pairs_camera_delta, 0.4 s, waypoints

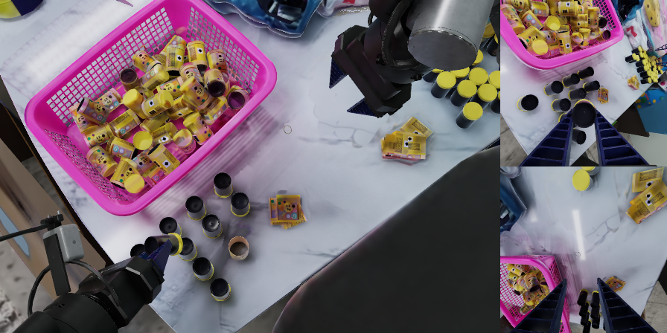R 138 -104 818, -19 16 97, 60 80 -1, 42. L -125 111 760, 36 -47 81, 77 -35 -54, 28. Camera 899, 0 -33 -94

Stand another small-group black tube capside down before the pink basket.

R: position x=+53 y=-48 z=+67 rotation rx=+7.2 ry=+23.8 rz=-4.4 grip=+5 | L: position x=-15 y=+28 z=+39 rotation rx=-10.0 ry=-20.5 rz=+8.6 grip=-10
